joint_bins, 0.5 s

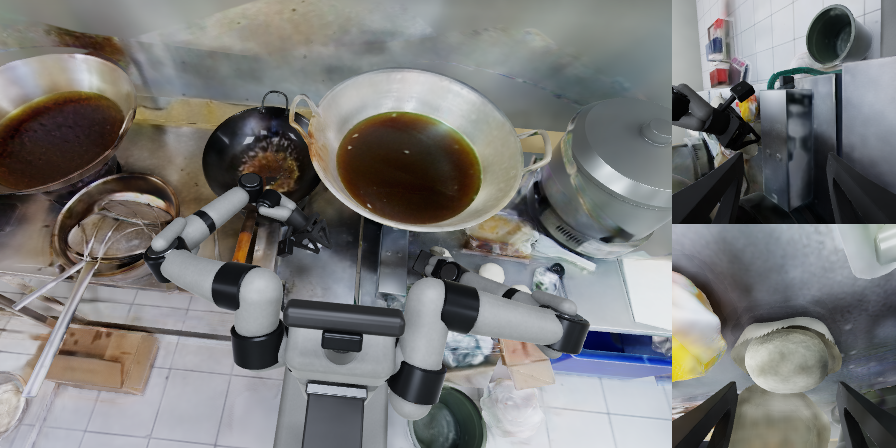R joints -34 80 -69 -125 -75 1 -51, 361 -275 53, 40 -20 -89, 43 90 -1, 62. L joints -46 57 -50 -101 -25 -78 -37, 310 68 229, -36 -68 -63, 5 66 -75, 52. Camera -177 2 1185, 51 3 -86, 9 -100 1

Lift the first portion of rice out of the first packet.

130 124 131 137 117 118 139 179 128 128 128 128 128 128 128 148
